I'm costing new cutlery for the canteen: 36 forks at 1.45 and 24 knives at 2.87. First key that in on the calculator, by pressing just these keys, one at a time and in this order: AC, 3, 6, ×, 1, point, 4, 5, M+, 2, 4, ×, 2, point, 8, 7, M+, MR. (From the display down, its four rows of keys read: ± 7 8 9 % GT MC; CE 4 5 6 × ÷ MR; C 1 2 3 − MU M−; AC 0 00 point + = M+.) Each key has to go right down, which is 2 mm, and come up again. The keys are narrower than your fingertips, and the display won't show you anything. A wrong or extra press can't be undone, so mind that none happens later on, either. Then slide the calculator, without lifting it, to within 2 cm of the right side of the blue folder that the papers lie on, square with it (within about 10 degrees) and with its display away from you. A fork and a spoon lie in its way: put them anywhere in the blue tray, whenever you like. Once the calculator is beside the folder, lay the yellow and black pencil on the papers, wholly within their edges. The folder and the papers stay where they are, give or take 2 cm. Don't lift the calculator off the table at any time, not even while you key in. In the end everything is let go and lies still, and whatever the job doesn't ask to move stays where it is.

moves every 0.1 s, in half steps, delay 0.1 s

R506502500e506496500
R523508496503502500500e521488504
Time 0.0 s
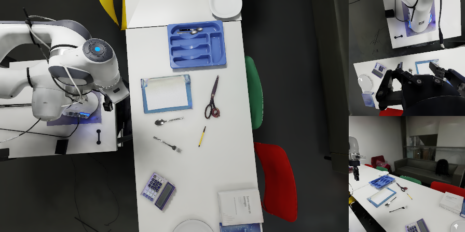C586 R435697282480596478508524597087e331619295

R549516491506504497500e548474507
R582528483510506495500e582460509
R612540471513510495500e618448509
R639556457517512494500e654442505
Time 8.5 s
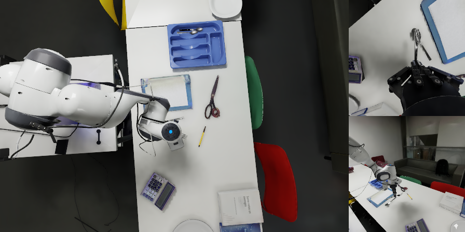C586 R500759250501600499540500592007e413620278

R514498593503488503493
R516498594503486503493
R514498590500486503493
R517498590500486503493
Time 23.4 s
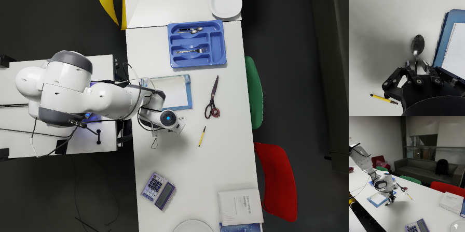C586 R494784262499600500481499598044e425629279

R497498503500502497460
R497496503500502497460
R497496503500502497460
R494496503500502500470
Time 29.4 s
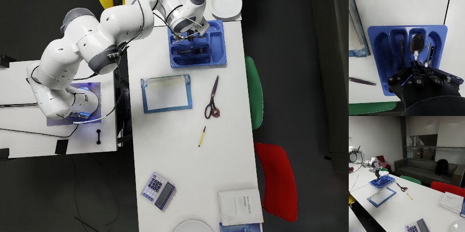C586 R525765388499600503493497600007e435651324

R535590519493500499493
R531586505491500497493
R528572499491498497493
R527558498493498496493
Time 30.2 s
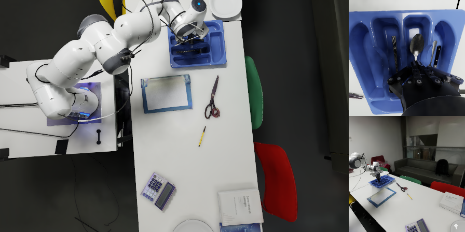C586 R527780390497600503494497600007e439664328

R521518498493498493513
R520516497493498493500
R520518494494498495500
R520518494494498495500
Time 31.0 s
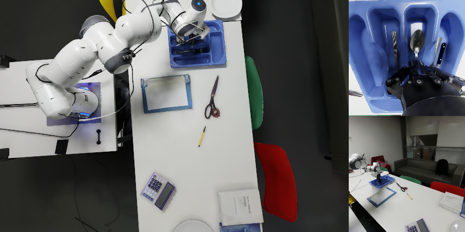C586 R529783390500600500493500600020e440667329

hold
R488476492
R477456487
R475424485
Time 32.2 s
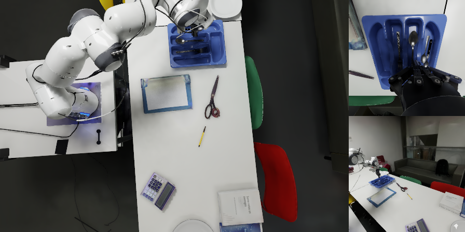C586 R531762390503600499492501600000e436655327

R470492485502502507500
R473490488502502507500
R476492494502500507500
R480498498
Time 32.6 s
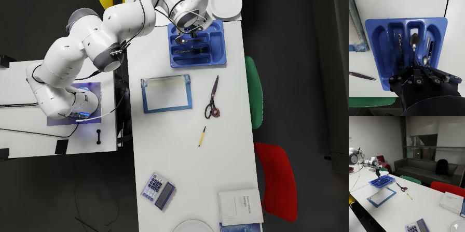C586 R529760388501600499493501600000e435653326

R487502499
R494504500
R500504500
R504504501
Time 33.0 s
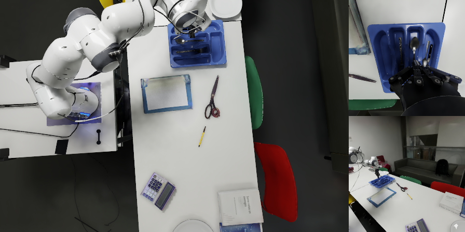C586 R526760388499600500493500600000e435651326

R504502501
R506502503
R506502503
R506502503
R506502503
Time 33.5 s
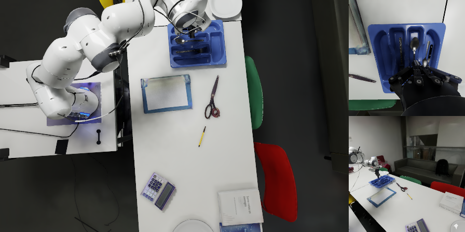C586 R526761388499600500492500600000e435651326

R504502504
R504502504
R504502504
R504502504
R503502503
R503504503
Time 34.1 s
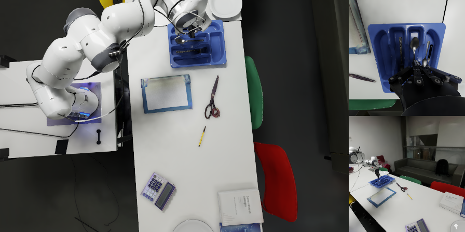C586 R527760388499600500492500600000e435652326

R501504501
hold
hold
hold
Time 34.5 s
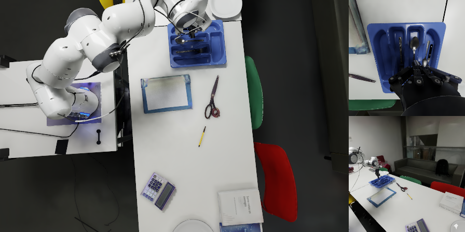C586 R527761388499600500492500600000e435652326

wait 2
R501500496e499496499
R505500486501500501500e501496493
R510502469503500503500e504494484
R518504446507500504500e508492474
R526508420509500505500e512488461
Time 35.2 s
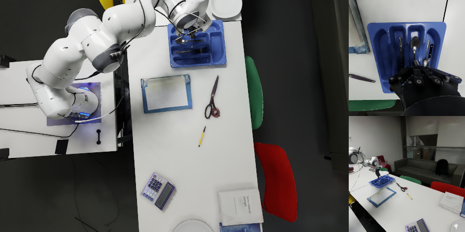C586 R528761386498600502492498600000e436652324

R528510397510500507500e513484452
R530512377513500507500e512480443
R528510362516500507500e511474436
R528508348520500505500e508470428
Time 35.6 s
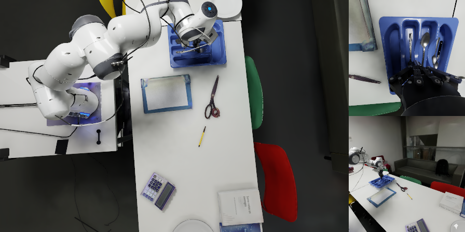C586 R534763371493599508492491599000e439652317

R526506332523500502500e503464421
R520502318523502499500e497458415
R514498304524504495500e492452410
R506496295524506492500e486450407
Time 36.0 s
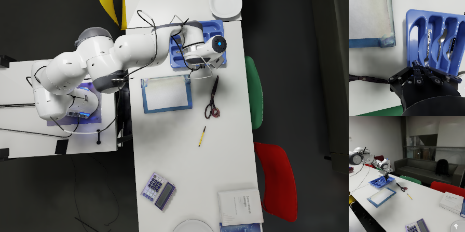C586 R541765345490597522493478597000e442651304

R498494286525506488500e479448406
R487494277525508485500e473446403
R477492270523510481500e466446402
R466492265521514478500e459446404
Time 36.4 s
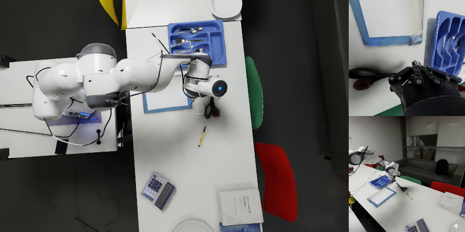C586 R543766312496593537495463593000e441647289

R453492261518516473500e452446405
R440492260513518471500e445444410
R426492260509520467500e439446416
R412490264505522466500e435446420
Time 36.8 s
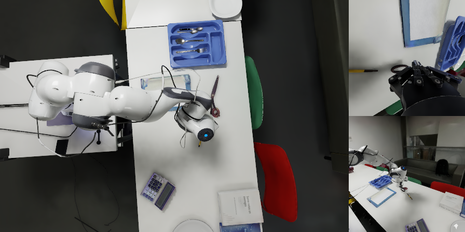C586 R540766275513587548496453588000e436644273

R398490270499522466500e430446426
R384492276495524468500e424448432
R373492287491526469500e423450439
R362492299486526471500e422450446
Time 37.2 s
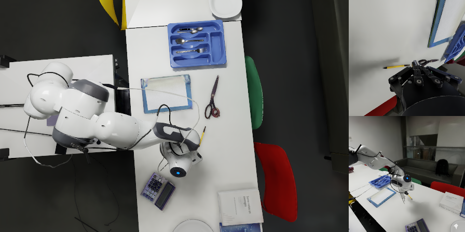C586 R528766238534581547497451587000e428640260

R353494312482528472500e421452453
R347494326481528477500e421454461
R341494342478528479500e423454468
R341494359477526484500e426458477
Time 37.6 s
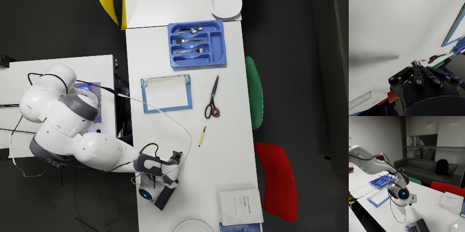C586 R509767208553577536502456590000e418636250

R342496376476526488500e429458482
R347496394477524492500e433460489
R354496413479522494500e439464495
R366496429479520496500e445466500
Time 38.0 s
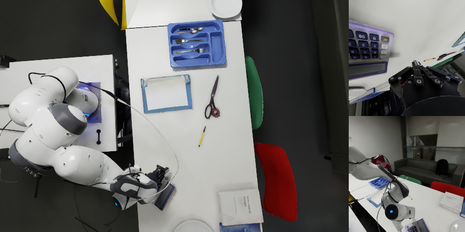C586 R489767189563574522509464593000e410634245

R379496444482518499500e452468504
R394494461484516502500e459470508
R413494476487512505500e466472512
R432494488490510505500e475474515
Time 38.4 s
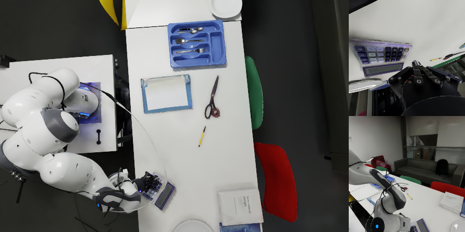C586 R476768179567573512515470594000e404632242

R452492499492506506500e482476516
R462494505495506506500
R468494508496504507500
R469494509496504507500
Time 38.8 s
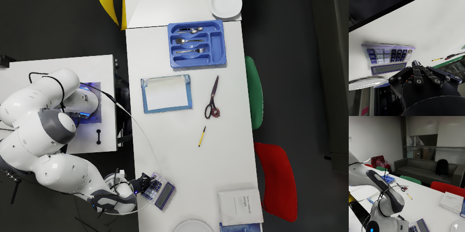C586 R474768178568573511516471595000e403632242

R469494509496504507500
R469494509496504507500
R475494509497504506500
R482494508
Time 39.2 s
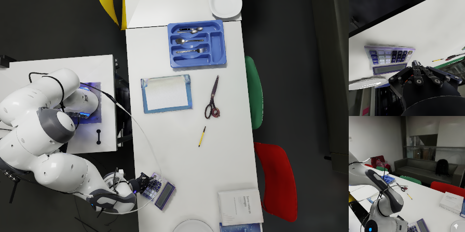C586 R472767179566574509518473595000e402630243

R490496505
hold
hold
R503504497
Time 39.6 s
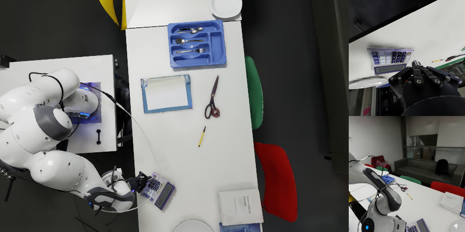C586 R470766180566575508518474595000e401629245

R504504496
R504504496
R507516496
R511528494
R514540491
R517550488
R525552485
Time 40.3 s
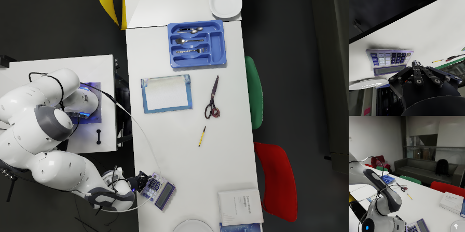C586 R470769180566575508519473594000e402630244

R531550482
R528540482
R525536482
R522534482
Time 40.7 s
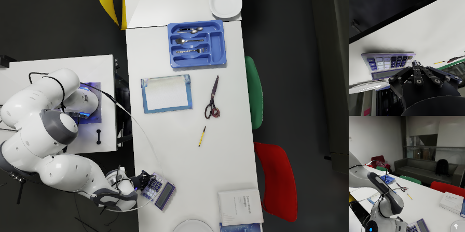C586 R473774180566575508519473594000e404634241

R518534484
R515536487
R512532487
R511532488
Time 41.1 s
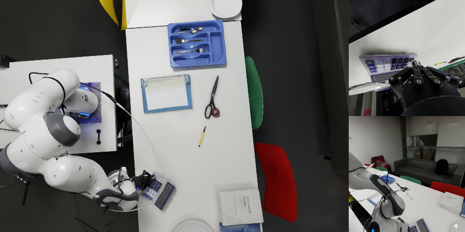C586 R474777179566575508519473594000e405636239

R511530488
R511532488
R510530490
R510526490
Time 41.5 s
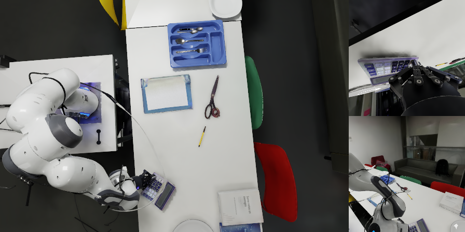C586 R474779179566575508519473594000e406637238

R510524490
R510524490
R510524490
R508524491
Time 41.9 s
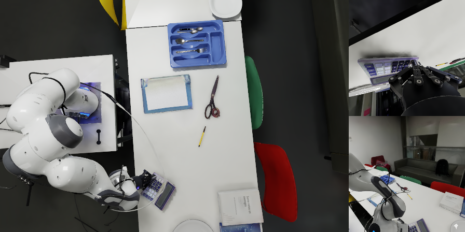C586 R474778179566575508519473595000e406637238

R507524493
R507524493
R507524493
R507490493
R507456493
R493454466
R477458443
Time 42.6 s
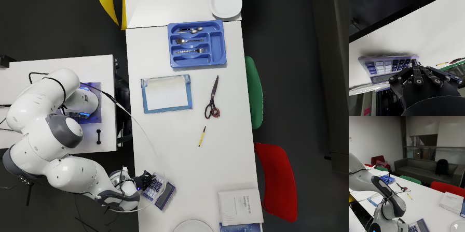C586 R475776177567574507518474595000e406637238

R473470444
R464480436
R463488432506498500500
R470494444507498501500
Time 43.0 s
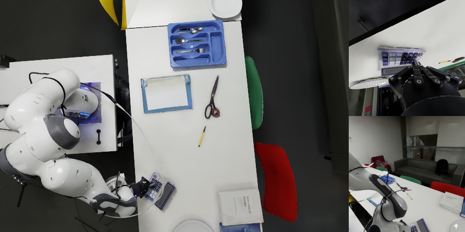C586 R470772168566575505519477595000e404636238

R492510462507498501500
R512526481507498501500
R521534495507496501500
R521536498507496501500
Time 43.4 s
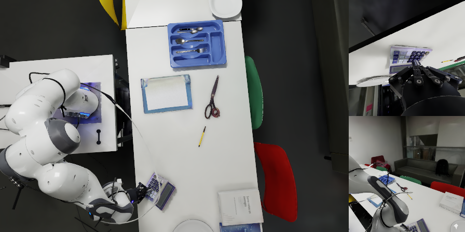C586 R469773163566575505519477595000e403639235

R517534499507498501500
R511530500507498501500
R508530500
R507532498
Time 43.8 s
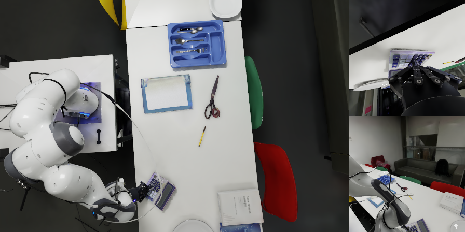C586 R470778163566575506519475595000e404641233

R507492498
R507456498
R513454493
R514456488
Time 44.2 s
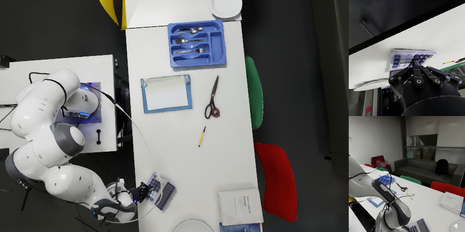C586 R471776161566575506519476595000e404642233

R520478494
R523502499506498503500
R520516505506498503500
R517526505507498504500
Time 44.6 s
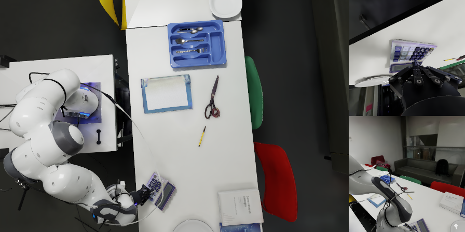C586 R474773160567574506519476595000e405641234

R513530501506498503500
R508532500506500503500
R506534497
R506536497
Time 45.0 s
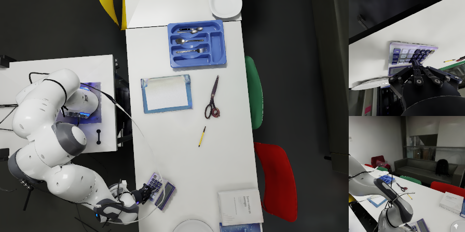C586 R474777161566575507518475595000e406643233

R507494496
R506456497
R484456482
R464462474
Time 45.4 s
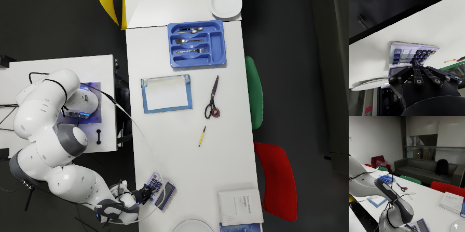C586 R475775159567574506519476595000e405643233

R455474477506498503500
R474494487506498503500
R496510496507498501500
R507512504507496501500
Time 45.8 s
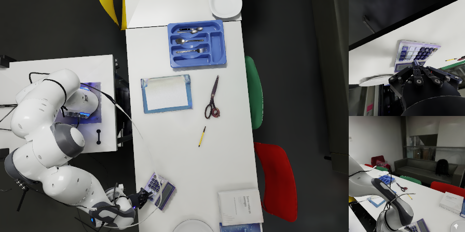C586 R470773155566575504520477595000e404642233

R513518504507496501500
R514522502506496503500
R511526502506496503500
R509528503506496503500
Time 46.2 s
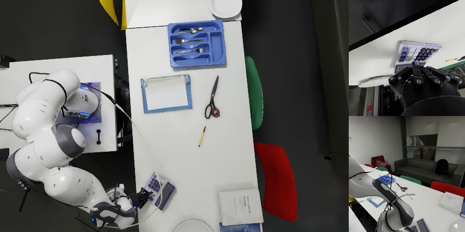C586 R472775155567574505519476595000e405644232

R507524501506498503500
R507522501506498503500
R507522501
R507524501
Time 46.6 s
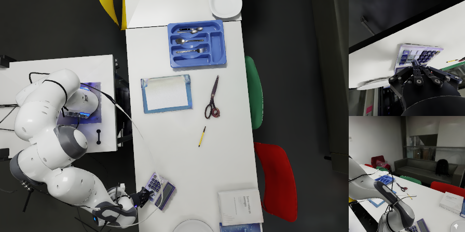C586 R472777155566575506519475595000e405645231

R506524503
R506524503
R503524503
R504524504
R504524504
R503524503
R503524503
R504524504
R504524504
R503490503
R504456504
R505458532
R506464566
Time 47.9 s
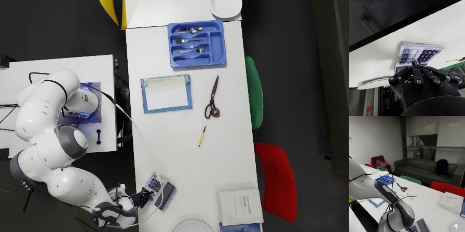C586 R473775154567574505519476595000e405644232

R501476575506498503500
R497486593506498503500
R495490599
R493490584
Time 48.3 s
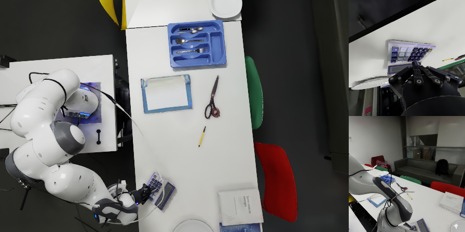C586 R474774164567574508518474595000e405641235

R499498559
R507506534
R509512517
R510516510
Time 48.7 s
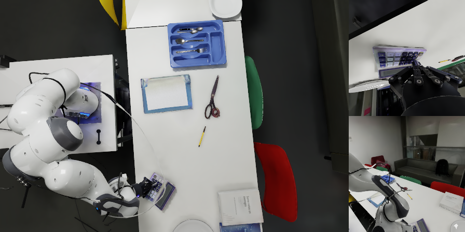C586 R476774171566574508518473595000e405638237

R506522505
R503528503
R501534501
R504536498
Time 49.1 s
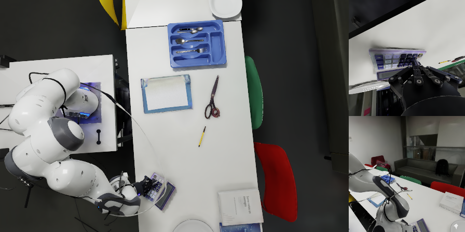C586 R476777172566575508518473595000e406639236

R506494497
R506456497
R481458485
R455464477
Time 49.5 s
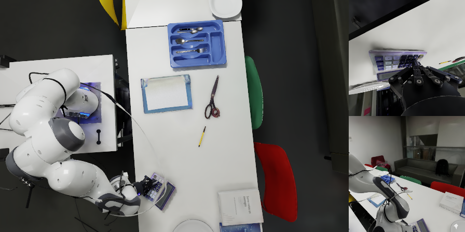C586 R476776170567574507518474595000e406639236

R430478472
R414488474
R442502486507498501500
R476510499507496501500
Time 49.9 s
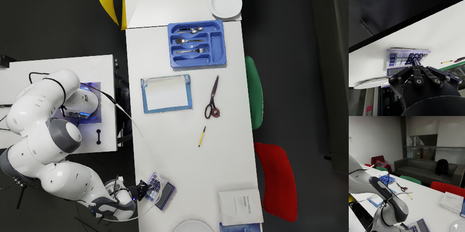C586 R467774164566575505521476595000e403638236

R502518510504494501500
R512524514504494501500
R512528511504494501500
R509530505501494501500
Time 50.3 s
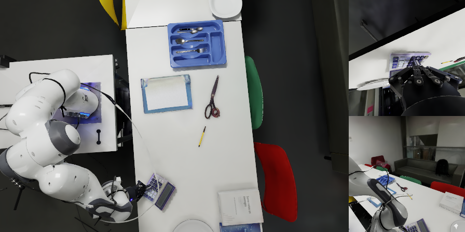C586 R467776165566575506520474595000e403639234

R506532500
R504536498
R506494497
R506456497
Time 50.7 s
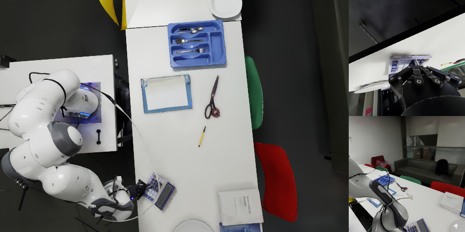C586 R467778165566575507519475595000e403640234

R533452509
R555454524
R568464536
R561476538504500504500
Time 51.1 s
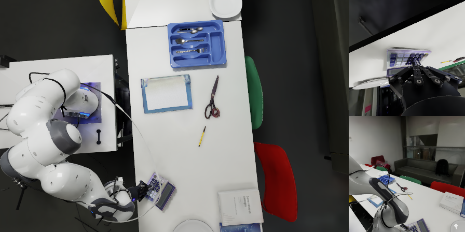C586 R473773166567574507517476595000e404639236

R546496524504502504500
R531510510504502504500
R517510499
R513516493
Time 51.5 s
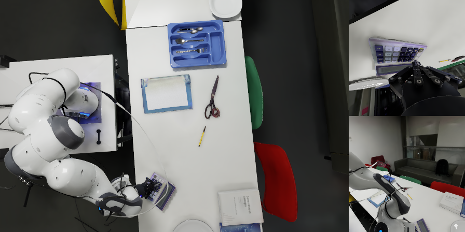C586 R479773170566575508517475595000e407639237

R513522493
R513528493
R511530494
R510524495
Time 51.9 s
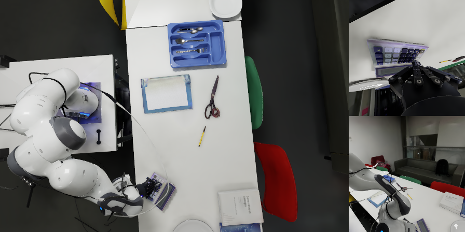C586 R479775170566575508517475595000e407640236

R508522494
R508522494
R508524494
R508524494
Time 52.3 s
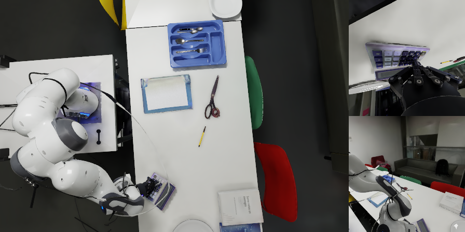C586 R480777169566575508518474595000e408641236

R505524494
R504524496
R504524496
R504524496
R504524496
R504524496
R504524496
R504524496
R504490496
R504456496
R482456481
R459462470
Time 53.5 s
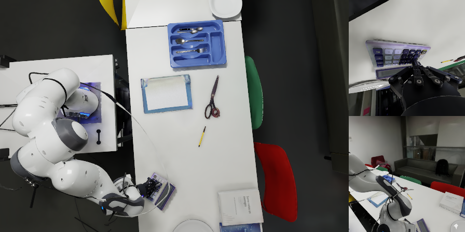C586 R480775168567574507518475595000e407641236

R465484476
R483506486506500503500
R500516500507498501500
R510522504507496501500
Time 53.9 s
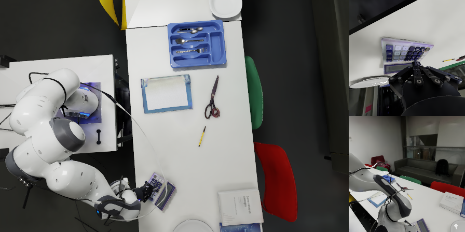C586 R476773164566575505520477595000e406640236

R510528504507496501500
R511528502506498500500
R509532503506498500500
R508534500
